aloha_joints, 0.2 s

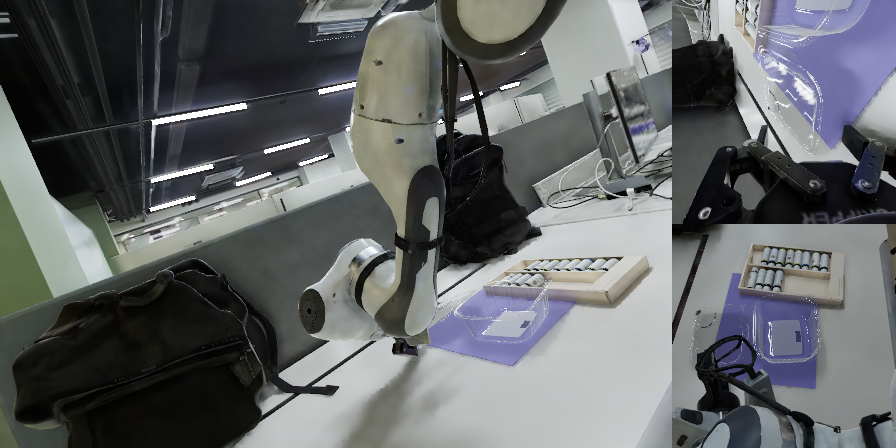R joints 39 61 -18 -85 -52 121 43, 675 96 52, 31 -81 -49, -20 45 -87, 82. Camera 70 572 362, 85 -52 -5, -50 -79 -37
[0.687, 1.063, -0.316, -1.480, -0.912, 2.105, 0.757, 1.00]

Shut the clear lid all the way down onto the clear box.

[0.689, 1.095, -0.318, -1.436, -0.919, 2.074, 0.775, 1.00]
